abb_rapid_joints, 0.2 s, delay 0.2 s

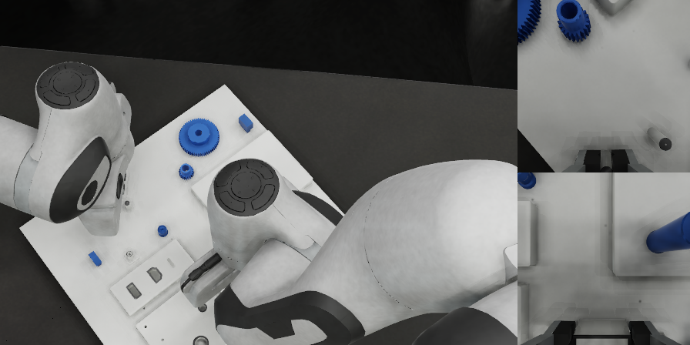R joints 3 29 24 -136 -31 159 58, 409 14 50, -2 1 -100, 67 -74 -2, 39. L joints 16 32 -18 -129 22 157 115, 526 212 43, -1 -2 -100, -100 -2 1, 7. Camera 147 -15 1021, 38 2 -92, 5 -100 0
T_ROB_R: MoveAbsJ [3.1,28.6,24.4,-136.1,-31.1,159.0,57.5], vmax, fine, tool0;
T_ROB_R: g_MoveTo 38.5;
T_ROB_L: MoveAbsJ [16.3,32.1,-17.7,-128.6,21.9,157.3,114.7], vmax, fine, tool0;
T_ROB_L: g_MoveTo 7.4;

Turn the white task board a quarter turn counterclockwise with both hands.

T_ROB_R: MoveAbsJ [-7.2,30.0,29.1,-130.5,-32.6,153.1,30.3], vmax, fine, tool0;
T_ROB_R: g_MoveTo 0.0;
T_ROB_L: MoveAbsJ [10.6,27.5,-14.0,-133.2,17.8,158.9,95.9], vmax, fine, tool0;
T_ROB_L: g_MoveTo 0.0;
